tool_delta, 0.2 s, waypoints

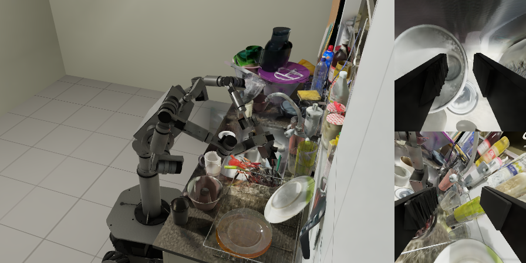R 322 973 1349, 73 25 63, 58 -71 -39, 65. L 437 1286 1578, 44 89 -11, -34 5 -94, 38. Base. Head -2 42. Camera 1236, 0 56 83, 100 0 0

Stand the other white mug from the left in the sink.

R500500500500500500499 L499500498500500500499 B500500500
